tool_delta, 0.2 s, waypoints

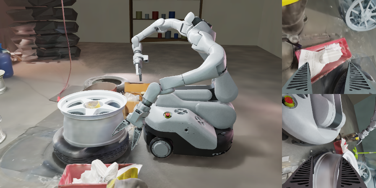R -15 579 2001, 5 62 -79, -27 -75 -60, 84. L -99 704 1176, -52 84 -16, -82 -44 36, 118. Camera 1073, 0 34 94, 100 0 0

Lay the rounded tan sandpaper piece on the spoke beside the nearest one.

R473495564489490498502 L500500500500500500502
